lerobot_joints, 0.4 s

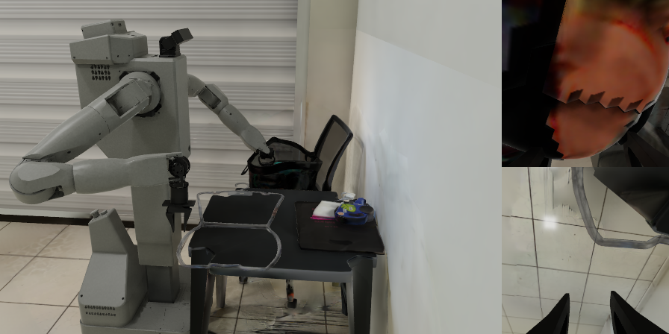R joints 53 -50 -28 142 50 -16 95, 212 -414 135, -1 -19 -98, 99 14 -4, 33. L joints 40 70 -80 -88 112 47 -20, 438 426 -86, -1 -20 -98, 7 -98 20, 57. Camera 589 -1689 830, -10 93 -34, 99 11 0
{"right_j1.pos": 52.8, "right_j2.pos": -50.4, "right_j3.pos": -28.2, "right_j4.pos": 141.9, "right_j5.pos": 49.9, "right_j6.pos": -16.1, "right_j7.pos": 95.3, "right_grip.pos": 37, "left_j1.pos": 40.1, "left_j2.pos": 69.6, "left_j3.pos": -80.2, "left_j4.pos": -87.9, "left_j5.pos": 112.2, "left_j6.pos": 46.6, "left_j7.pos": -19.6, "left_grip.pos": 63}

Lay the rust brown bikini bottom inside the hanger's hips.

{"right_j1.pos": 53.2, "right_j2.pos": -50.1, "right_j3.pos": -28.2, "right_j4.pos": 142.0, "right_j5.pos": 50.2, "right_j6.pos": -16.1, "right_j7.pos": 95.1, "right_grip.pos": 38, "left_j1.pos": 40.6, "left_j2.pos": 70.7, "left_j3.pos": -79.8, "left_j4.pos": -89.5, "left_j5.pos": 113.5, "left_j6.pos": 47.0, "left_j7.pos": -20.6, "left_grip.pos": 58}
